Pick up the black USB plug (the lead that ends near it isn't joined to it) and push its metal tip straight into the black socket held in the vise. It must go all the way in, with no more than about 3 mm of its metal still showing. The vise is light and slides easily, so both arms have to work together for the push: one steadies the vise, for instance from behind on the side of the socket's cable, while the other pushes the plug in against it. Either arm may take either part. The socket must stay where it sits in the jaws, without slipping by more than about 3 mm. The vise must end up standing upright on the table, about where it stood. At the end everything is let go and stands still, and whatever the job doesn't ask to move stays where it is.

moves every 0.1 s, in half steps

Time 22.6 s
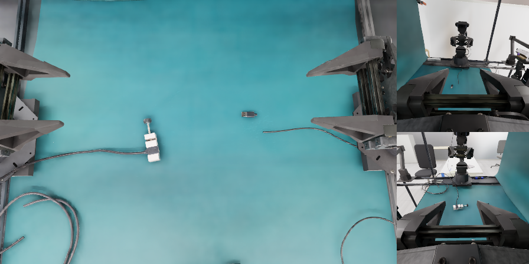C579 R537597281400507498498501600063 L452589278600492502501493400063

R497530506501498493495 L502530495500498509494
R494560510501496486495 L506562490500496521494
R493572517506496481500 L509574484495498523500
R493576517510496481494 L509580484491496525493
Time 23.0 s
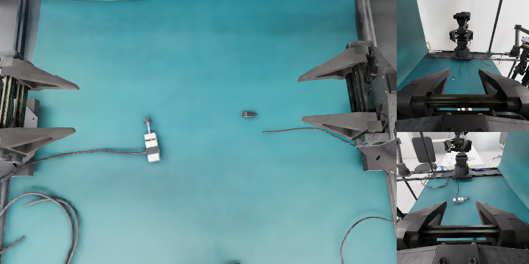C579 R536606283401515498498504600057 L453598277600502504504496400056

R494580515512494480494 L508584486494494526493
R494576510507494480500 L507580485494494526500
R494576515505494479495 L507582487494494526493
R494578515503496480495 L507586487497494527493
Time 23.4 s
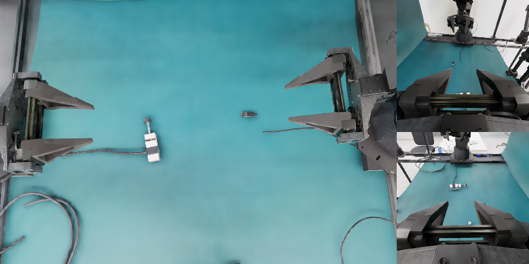C579 R535620285404528495495500600050 L454612274598518507508494401048

R495576516501496481500 L507580487500494525500
R496576514501496481494 L506580485500494525493
R495578516503496480495 L506582485501496527493
R496574514502496483500 L506578485502496524500
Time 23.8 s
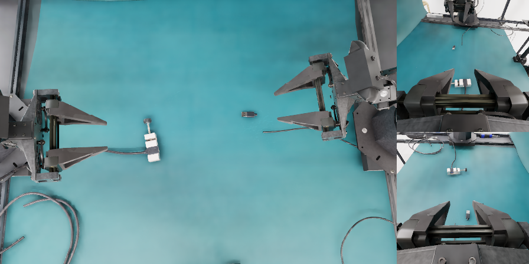C579 R534633288408539493492500600044 L455625272594531510512495401040

R495572516502498483494 L506578485500496525493
R495572516501498481494 L507576485499496523493
R496566514500498484500 L507568485500496521500
R492538511500500491500 L507540487500498513500
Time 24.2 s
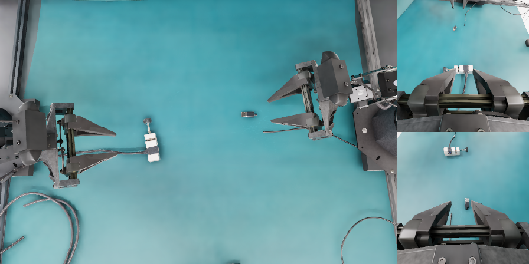C579 R535648289415552491490501599039 L456640270587547514516498401033

R489526513502500495495 L508528486500500509493
R489524513503500496495 L508528489498498508493
R491524512503500496500 L508528489498498508500
R491516512503500496500 L508522489499500507500
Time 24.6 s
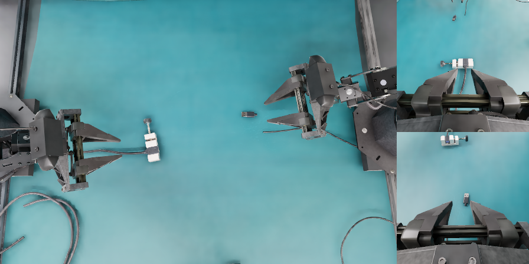C579 R534654290418556490489502599035 L456647269583554515518500402027

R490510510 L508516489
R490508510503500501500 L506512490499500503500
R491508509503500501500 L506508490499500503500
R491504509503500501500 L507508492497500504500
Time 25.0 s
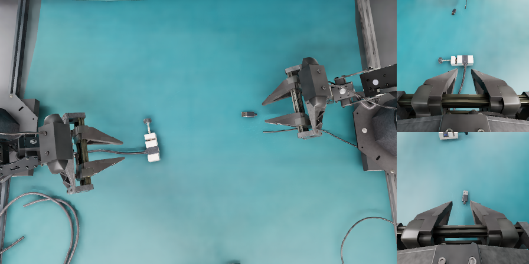C579 R534658291420559490489501599035 L456650269581557516519501402027

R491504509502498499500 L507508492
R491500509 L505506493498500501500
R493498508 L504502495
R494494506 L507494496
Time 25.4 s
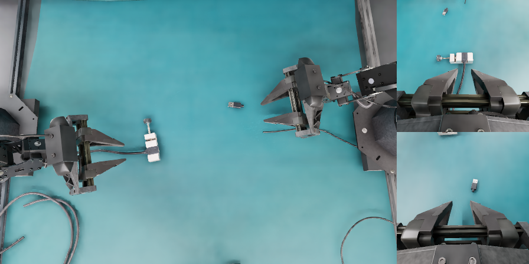C579 R534660292421560489488502599035 L456652268579559516519501402027

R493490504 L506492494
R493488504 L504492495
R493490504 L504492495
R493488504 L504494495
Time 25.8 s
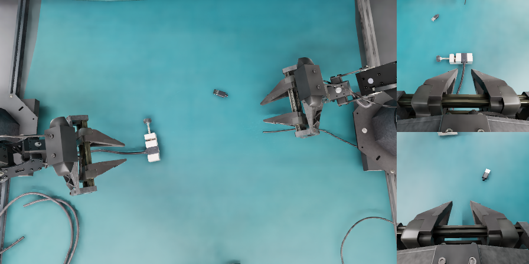C579 R533660292421560489488502599035 L457652268580558516519501402027

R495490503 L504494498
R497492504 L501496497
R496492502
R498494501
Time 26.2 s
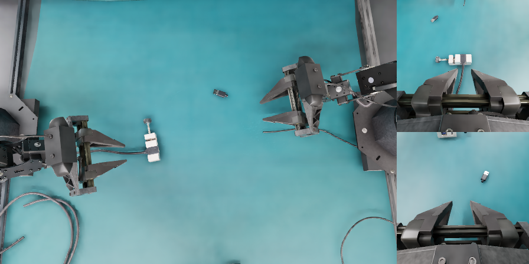C579 R533659292420559490488501599035 L457651268580558515519500402027

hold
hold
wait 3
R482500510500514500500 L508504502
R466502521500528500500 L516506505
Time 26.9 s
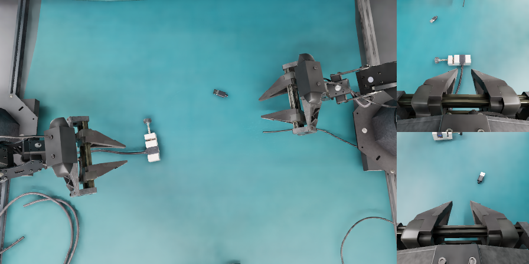C579 R532658294419558493491500600035 L457651267580557515518500402027

R456506520499536498500 L520510507
R454508520498538496500 L522512511
R455510522496540497500 L520514512
R456512524496540497500 L520512512
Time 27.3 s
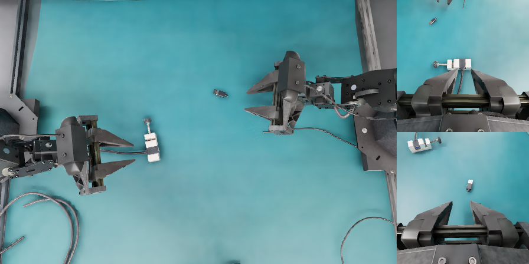C579 R523658299420558514516499599035 L462653268581557515518500402027

R456514524496536497500 L519514510501496502500
R455514522496530497500 L519514510
R456518520497518499500 L521514509
R460518515497506499500 L517512511
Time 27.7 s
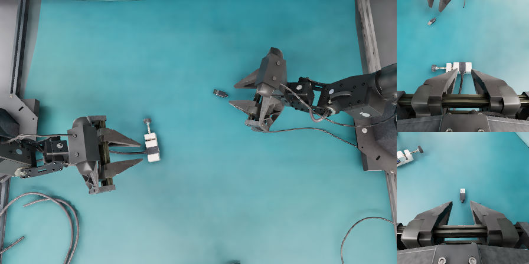C579 R515660303423559526532500595035 L465655269580558516519500402027

R471514509 L513508511
R478518510 L510508510
R485524506 L509508509
R487522505 L509508509
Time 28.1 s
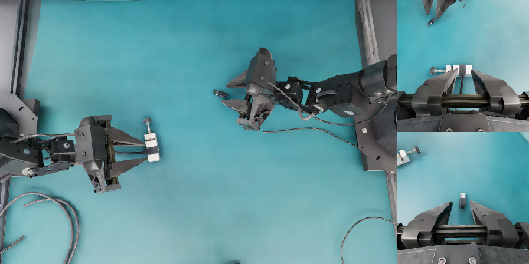C579 R511663305423559525531499595035 L467656269580558516519500402027

R489518504 L509506509
R490514503 L507506508
R494516501 L508506510
R497516499499500498500 L509510509
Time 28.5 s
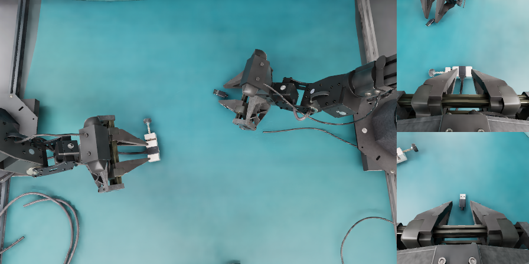C579 R510666305423559525531499595035 L469657269580558516519500402027

R502518499 L510512510
R502512499 L506508511
R499506498 L502504508
R502504499 L501502506
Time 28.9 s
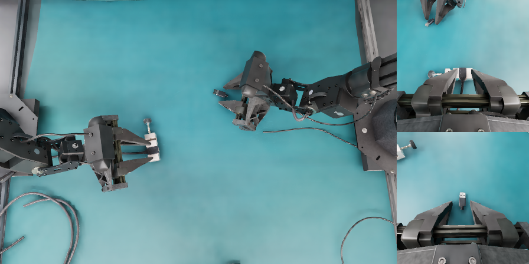C579 R510667305424559525531499595035 L470658270580558516519500402027

R499504498 L499502507
R499504498 L499502507
R501504497 L499502507
R501504497 L498502505
L497502504
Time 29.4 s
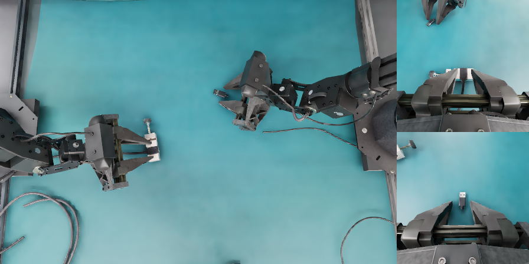C579 R510667305424560525531499595035 L470658270580557516520500402027

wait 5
R501500502
R501498506
R502498504500500500465
R500498504500502500465
